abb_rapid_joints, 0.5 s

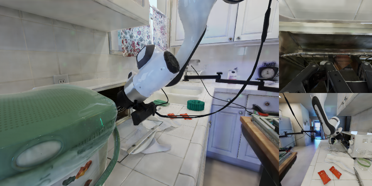R joints 0 36 14 -108 -121 151 133, 721 131 76, 76 -18 -62, 24 97 0, 37. Camera 416 589 287, 33 -92 -23, -94 -33 -2
MoveAbsJ [-0.4,36.3,13.8,-107.7,-121.3,151.4,133.2], vmax, fine, tool0;
g_MoveTo 36.7;

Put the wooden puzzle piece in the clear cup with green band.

MoveAbsJ [-0.5,35.3,13.7,-108.0,-120.3,152.0,132.1], vmax, fine, tool0;
g_MoveTo 0.0;
